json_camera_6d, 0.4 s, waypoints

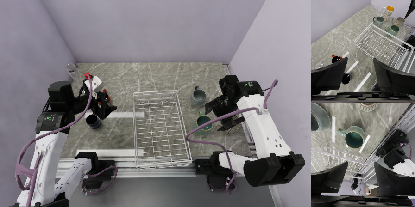R 274 78 711, 9 45 89, 44 78 -44, 87. L -202 -15 659, 67 -34 66, 68 63 -37, 87. Camera 854, 1 -51 -86
{"right": {"position": [0.274, 0.078, 0.711], "rotation": [0.892, -0.434, 0.129, 0.443, 0.779, -0.444], "gripper": 0.087}, "left": {"position": [-0.202, -0.015, 0.659], "rotation": [0.292, -0.699, -0.652, 0.682, 0.631, -0.371], "gripper": 0.087}}

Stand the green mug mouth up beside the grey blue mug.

{"right": {"position": [0.276, 0.075, 0.711], "rotation": [0.889, -0.442, 0.117, 0.445, 0.777, -0.445], "gripper": 0.087}, "left": {"position": [-0.202, -0.015, 0.659], "rotation": [0.290, -0.702, -0.650, 0.683, 0.628, -0.373], "gripper": 0.087}}
